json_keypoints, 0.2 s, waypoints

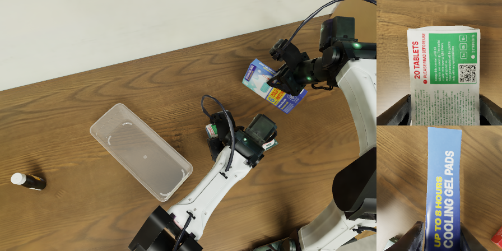R 448 -343 186, 46 32 -83, 56 -83 -2, 27. L 347 -162 64, 48 4 -87, 5 -100 -2, 49. Camera 154 -2 776, 35 -10 -93, -28 -96 0
{"right": {"points": [393.8, -381.3, 285.1, 435.4, -323.3, 185.9, 461.4, -362.1, 185.1]}, "left": {"points": [289.5, -167.2, 169.1, 349.1, -197.0, 63.4, 345.8, -127.6, 64.9]}}

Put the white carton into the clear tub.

{"right": {"points": [393.8, -381.4, 285.1, 442.9, -334.3, 185.8, 454.0, -350.9, 185.4]}, "left": {"points": [320.7, -138.6, 225.5, 385.8, -164.8, 122.7, 376.3, -98.9, 121.4]}}
